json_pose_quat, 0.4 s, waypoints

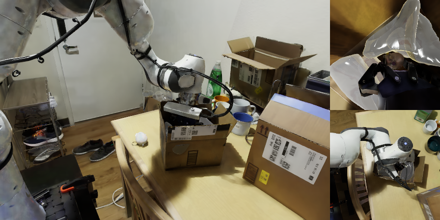R 593 45 74, -14 -8 -99, -46 89 -1, 58. Camera 130 -469 594, 51 71 -48, 82 -57 3
{"arm": {"position": [0.593, 0.045, 0.074], "rotation": [0.080, 0.236, -0.968, 0.023], "gripper": 0.058}}

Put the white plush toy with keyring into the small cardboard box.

{"arm": {"position": [0.598, 0.045, 0.062], "rotation": [0.068, 0.245, -0.967, 0.015], "gripper": 0.019}}
